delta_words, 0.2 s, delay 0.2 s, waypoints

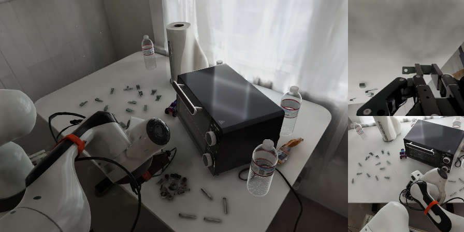R -258 617 563, -56 71 43, -67 -8 -74, 21. Camera 647, -5 62 78, 100 9 0

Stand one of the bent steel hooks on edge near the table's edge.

R right 21 down 11 away 6 tipaway 3 tipright 4 close 21
